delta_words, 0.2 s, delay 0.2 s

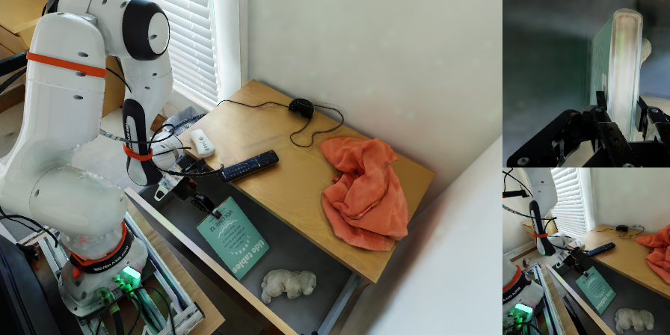R -111 893 455, 72 57 -41, 42 -82 -40, 26. Camera 807, 1 80 59, 100 -1 0

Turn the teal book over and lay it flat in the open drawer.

R left 4 up 2 near 8 tipnear 2 tipleft 1 close 25
